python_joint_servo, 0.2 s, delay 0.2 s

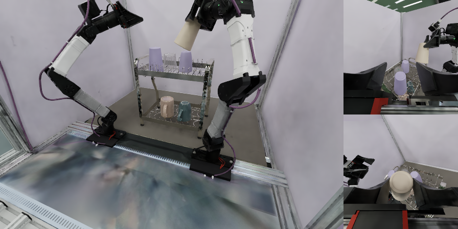R joints 40 76 138 -62 -1 23, 201 -125 587, 74 67 -1, 60 -68 -41, 66. L joints -25 54 97 -19 25 -10, 180 139 599, 58 -74 35, -78 -62 0, 91. Camera -578 -304 584, 81 29 -51, 34 -94 0
right.servo_j([0.701, 1.329, 2.402, -1.077, -0.026, 0.395])
right.gripper.move(0.066)
left.servo_j([-0.442, 0.950, 1.686, -0.338, 0.428, -0.171])
left.gripper.move(0.091)

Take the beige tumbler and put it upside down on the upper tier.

right.servo_j([0.737, 1.282, 2.254, -1.066, 0.085, 0.093])
right.gripper.move(0.025)
left.servo_j([-0.425, 0.945, 1.697, -0.350, 0.457, -0.184])
left.gripper.move(0.092)
